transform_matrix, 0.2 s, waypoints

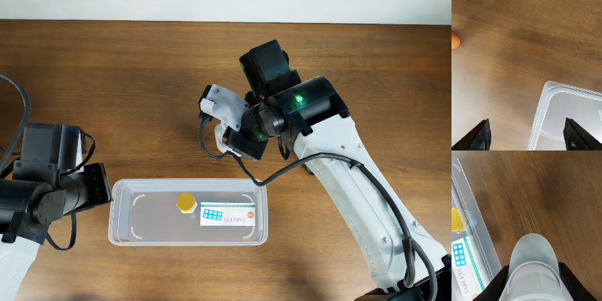R 370 -8 187, 13 43 -90, 94 -35 -3, 33. L 269 252 176, 29 10 -95, 29 -96 -1, 54. Camera 152 -1 790, 29 1 -96, 2 -100 0
right matrix: 0.326 0.937 0.127 0.370 0.835 -0.348 0.427 -0.008 0.444 -0.033 -0.895 0.187; gripper: 0.033
left matrix: 0.912 0.290 0.291 0.269 0.272 -0.957 0.102 0.252 0.308 -0.014 -0.951 0.176; gripper: 0.054

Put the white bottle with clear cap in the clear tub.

right matrix: 0.225 0.965 0.135 0.354 0.839 -0.263 0.476 0.024 0.495 0.006 -0.869 0.219; gripper: 0.023
left matrix: 0.896 0.305 0.323 0.270 0.285 -0.952 0.110 0.275 0.341 -0.007 -0.940 0.188
